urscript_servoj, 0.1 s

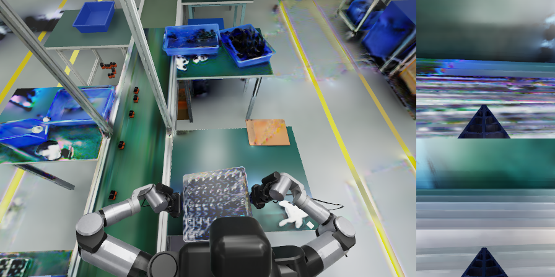R joints -34 -67 29 -119 -83 79 47, 299 -175 121, 0 31 -95, -100 -1 0, 0. L joints 99 131 87 -125 98 44 -52, 282 185 119, 1 -31 -95, 100 5 0, 0. Camera 68 48 1243, 50 -1 -87, -4 -100 -1
servoj([-0.5875, -1.1609, 0.4987, -2.0812, -1.4564, 1.3840, 0.8285]) # right
rq_move(255) # right
servoj([1.7341, 2.2919, 1.5237, -2.1887, 1.7093, 0.7672, -0.9105]) # left
rq_move(255) # left

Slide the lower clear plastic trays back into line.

servoj([-0.5863, -1.1625, 0.4858, -2.0912, -1.4729, 1.3813, 0.8333]) # right
servoj([1.7202, 2.3126, 1.5365, -2.1836, 1.7231, 0.7681, -0.9079]) # left
